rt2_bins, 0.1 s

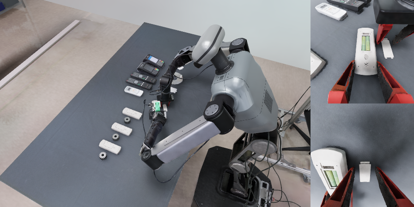R 349 -66 13, 0 0 -100, -86 -51 0, 41. L 370 22 15, 36 -64 -67, -88 -48 0, 49. Camera 25 835 1167, 26 -59 -76, -91 -40 0

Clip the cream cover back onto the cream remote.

0 128 128 128 128 128 128 153 128 128 128 128 128 128 242
